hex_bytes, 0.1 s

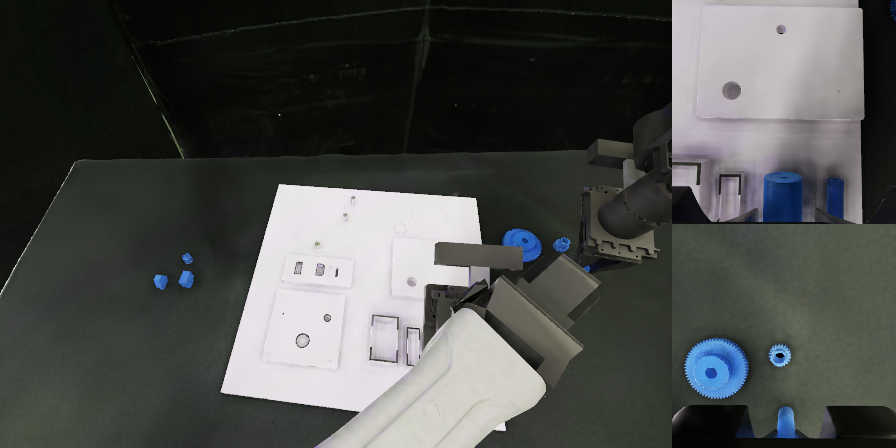R 357 484 241, 6 97 22, 96 0 -26, 13. L 140 504 121, 4 91 42, 99 0 -10, 48. Camera 533, -3 82 56, 100 4 0

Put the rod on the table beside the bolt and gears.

800800800800800800FFF7FF7F87FE800800800578
